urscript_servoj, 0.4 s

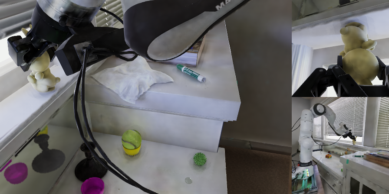R joints 13 4 1 -119 -46 161 58, 689 170 358, 71 -6 -71, 8 100 0, 54. Camera 273 451 546, 42 -74 -52, -87 -49 0
servoj([0.2276, 0.0624, 0.0166, -2.0749, -0.8053, 2.8072, 1.0180])
rq_move(99)

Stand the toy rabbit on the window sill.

servoj([0.2276, 0.0661, 0.0158, -2.0749, -0.8180, 2.8119, 1.0303])
rq_move(20)
